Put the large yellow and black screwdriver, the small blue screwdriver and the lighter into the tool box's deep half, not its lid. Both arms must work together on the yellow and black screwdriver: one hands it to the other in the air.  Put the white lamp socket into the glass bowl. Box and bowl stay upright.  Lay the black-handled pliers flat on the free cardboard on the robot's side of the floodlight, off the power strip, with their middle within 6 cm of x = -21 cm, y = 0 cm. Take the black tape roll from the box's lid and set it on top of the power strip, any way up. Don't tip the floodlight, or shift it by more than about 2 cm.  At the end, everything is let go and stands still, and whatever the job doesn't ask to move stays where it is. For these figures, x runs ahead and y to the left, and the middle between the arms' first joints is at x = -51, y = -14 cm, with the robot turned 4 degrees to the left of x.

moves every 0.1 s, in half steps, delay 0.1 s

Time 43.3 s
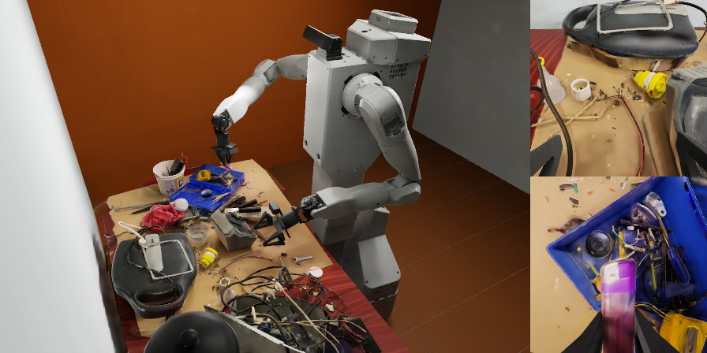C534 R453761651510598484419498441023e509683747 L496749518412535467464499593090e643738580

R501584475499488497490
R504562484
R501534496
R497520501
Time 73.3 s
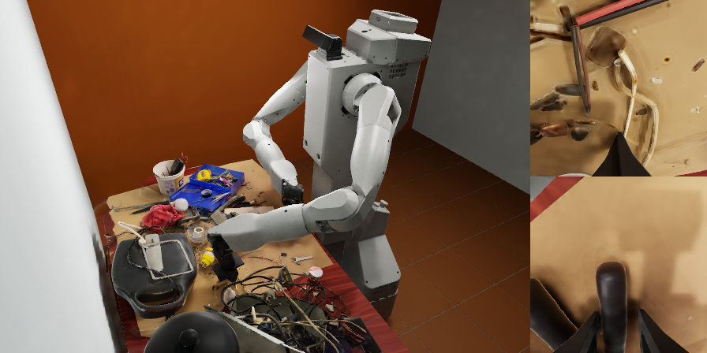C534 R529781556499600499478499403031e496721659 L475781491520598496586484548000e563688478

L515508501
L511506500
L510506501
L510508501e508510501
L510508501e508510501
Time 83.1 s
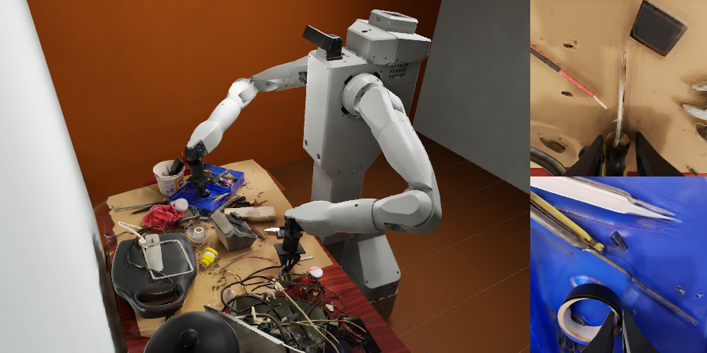C534 R430773614509599493451498413007e479689707 L522781507489598486596514525026e613679467

L517506493500500494474
L515506493499498496474
L511506493499498497481
L511506493499498497481
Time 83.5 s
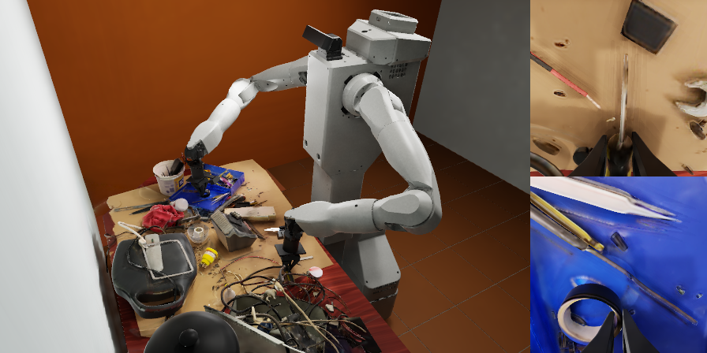C534 R430773614509599493451498413007e479689707 L523781507490599487596513525020e613679467

L511506493499500497481
L511504493
L511504493
L510504495
L508504494
L508504496
L508504496
L508504496
L508504496
L508504496
L508504496
L508504496
L508504496
L508504496
R499488502 L509488499
R497476503 L506472500
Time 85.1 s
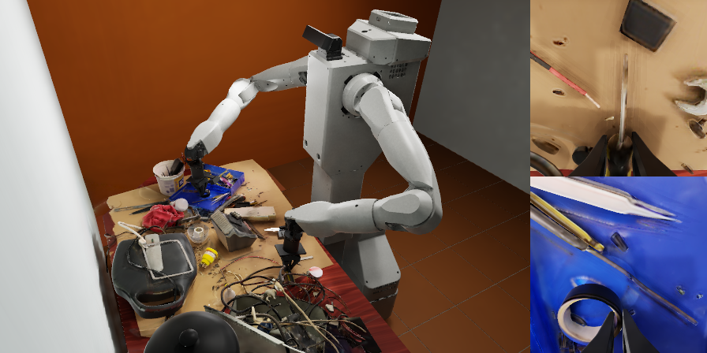C534 R430773614509599493451498413007e479688708 L524781507491599487596512525020e613678466

R497446501 L498446523513494500490
R488414498 L474420548526490509490
R502404477497502508494 L460412564539490516490
R514402454494502511494 L462422565544490520490
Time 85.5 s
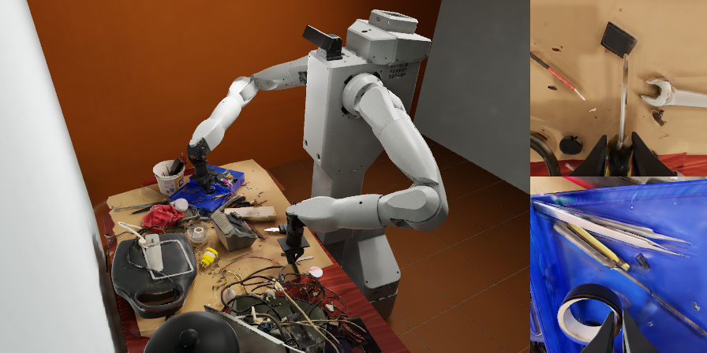C534 R436766616513599496450503413007e479687709 L524770515491600503594508533020e617674465

R546432438494498506494 L478436567547492517490
R565462432496498505494 L481442563547494517490
R572476430496500505494 L475440557545494518490
R576480430496498505494e501524473 L472440549543494522490
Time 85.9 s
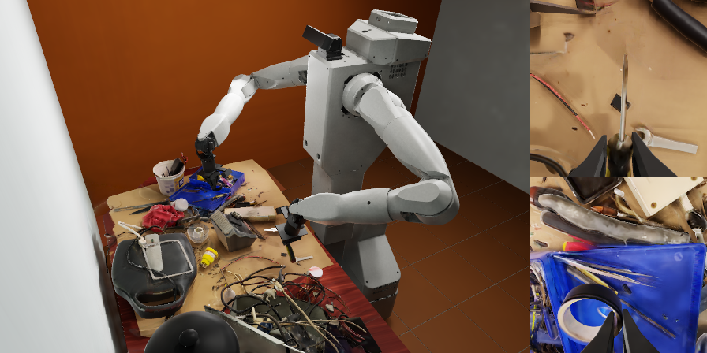C534 R450759605512599495450502413007e479687708 L521760527480591536591503542020e622668464

R571478432496498505494e500526470 L475444546541496521490
R572480430494500504494 L478446543539498521490
R570478429494500504494 L475448540539498521490
R568476429495500507494 L473448535539498522490
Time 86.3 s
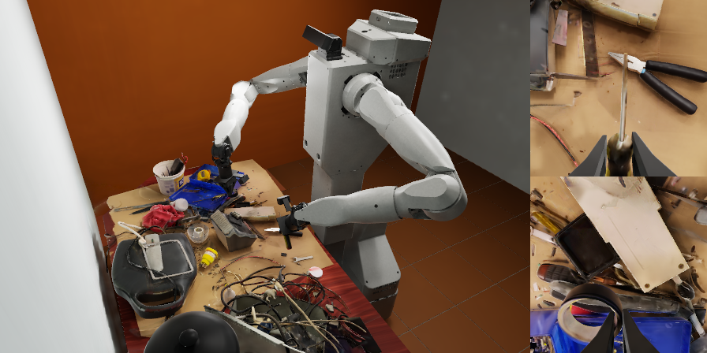C534 R468759594512599495450502413007e479692702 L519751538469573561590501544020e625665464

R567492433496498505494 L474452531537498522490
R564504434494498504494 L476452532537498522490
R536530453496500505494 L473452533539498522490
R509550469496500505494 L473452533539498522490
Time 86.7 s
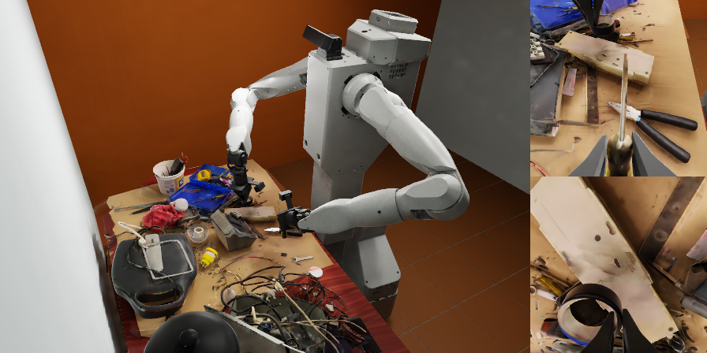C534 R484764584513599495452502412007e480698695 L516744543460549577589500546020e626666465

R487544483496502505494 L476458532537500522490e499534508
R476528489495502507494 L480458533535500521490e497540509
R477506487495502507494 L484464528530500517490
R473500486495502507494 L491478520519500511490
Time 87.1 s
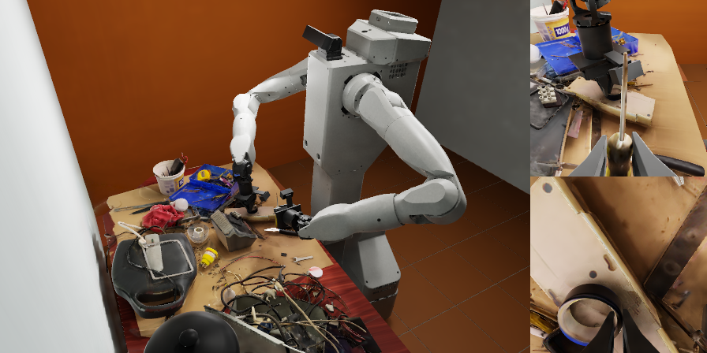C534 R486771583513599496451503413007e482702693 L513738548455525585588500547020e626670466

R472500488495502507514 L492484512508502507490
R472500488493502508514 L487482506504500506490
R472500490495502509511 L488484504
R477488492 L489482502
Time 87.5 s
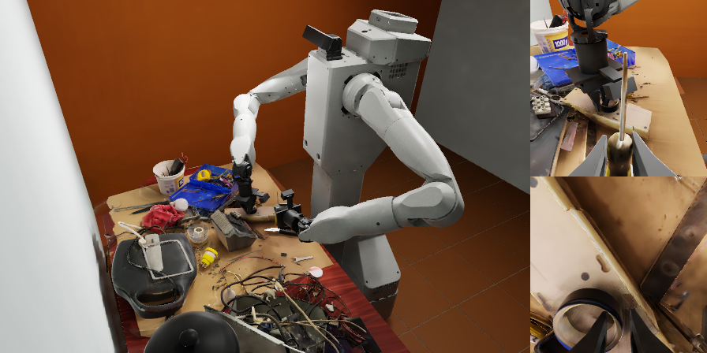C534 R486775583512599495451502413019e483702693 L513738549455522587589499546020e626672466

R473480486496502505500 L489482502
R471480487496502505500 L489482502
R476484489496500505500 L491486501
R486488493 L492490499
